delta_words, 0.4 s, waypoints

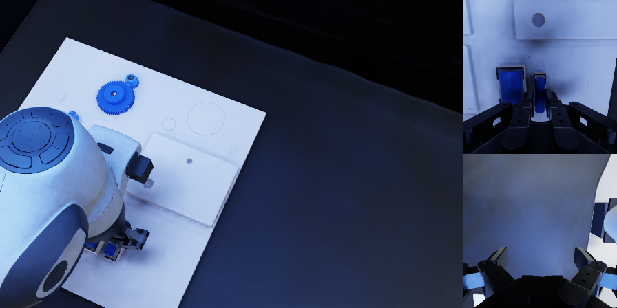R 269 489 39, -1 100 -3, -33 -3 -94, 85. L -167 731 186, 0 100 0, 92 0 -40, 14. Camera 787, 0 92 39, 100 0 0

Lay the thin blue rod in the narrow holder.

L right 1 down 9 tipaway 0 close 14
